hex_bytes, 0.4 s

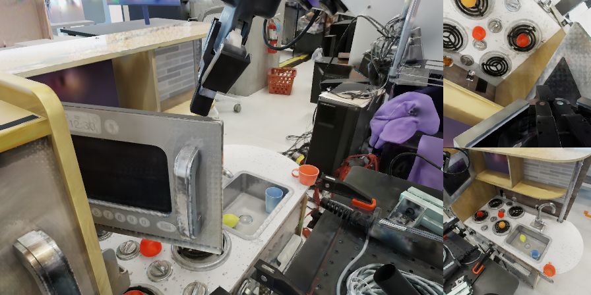R -23 130 345, -36 93 -5, 13 0 -99, 2. Camera 524, 0 48 88, 100 0 0

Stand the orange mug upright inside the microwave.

A135E58237E480378AD42
